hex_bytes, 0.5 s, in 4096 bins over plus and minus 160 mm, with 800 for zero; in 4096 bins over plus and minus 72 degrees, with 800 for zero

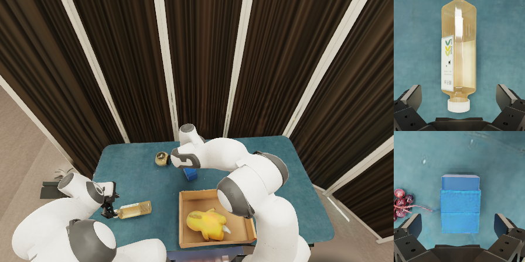R -50 984 594, 1 100 0, -90 0 -43, 85. L -419 967 341, 26 96 5, 21 0 -98, 85. Camera 1107, -1 75 66, 100 1 0

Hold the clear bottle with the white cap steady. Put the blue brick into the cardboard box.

8188109FB80080080000B8D8803AD87FA800808000
